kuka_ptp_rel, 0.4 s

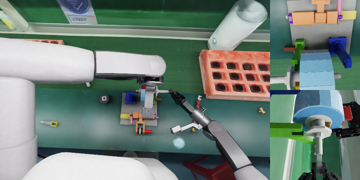R joints -31 56 -7 -101 -59 -25 -33, 373 -202 172, 71 70 0, 0 0 100, 10. L joints -112 0 117 -89 -6 -6 -63, 403 -78 207, 26 -1 -96, 2 100 0, 52. Camera 142 -32 841, 33 1 -94, 4 -100 0

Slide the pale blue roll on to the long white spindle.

R: PTP_REL {A1 0.25, A2 -0.51, A3 -0.50, A4 -0.61, A5 -0.25, A6 0.58, A7 0.65}
R: GRIP(0.0)
L: GRIP(36.3)
